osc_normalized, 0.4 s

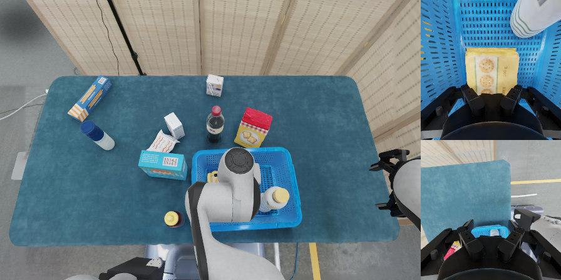R 385 -406 299, 0 0 -100, -100 -3 0, 84. L 398 -50 22, 0 0 -100, -99 -15 0, 77. Camera 245 10 848, 36 2 -93, 11 -99 2

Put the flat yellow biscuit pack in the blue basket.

[0.000, 0.000, 0.000, 0.000, 0.000, 0.000, -1.00, 0.000, 0.000, 0.000, 0.000, 0.000, 0.000, 0.12]
